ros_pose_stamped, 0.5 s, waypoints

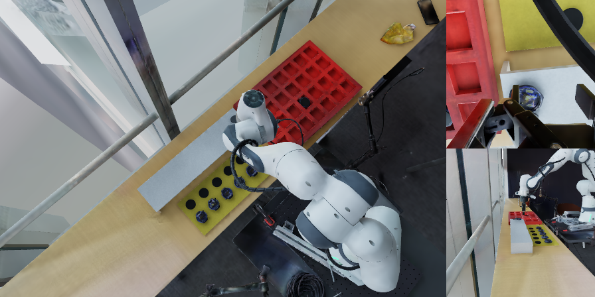R 619 -14 137, 3 2 -100, 8 100 2, 66. Camera 341 362 1466, 20 -19 -96, -67 -74 1
pose: {position: {x: 0.6186, y: -0.0136, z: 0.1368}, orientation: {x: 0.042, y: 0.999, z: 0.009, w: 0.014}}
gripper: {position: 0.0663}

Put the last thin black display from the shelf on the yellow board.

pose: {position: {x: 0.6828, y: -0.0396, z: 0.1214}, orientation: {x: 0.072, y: 0.997, z: 0.000, w: -0.001}}
gripper: {position: 0.0661}
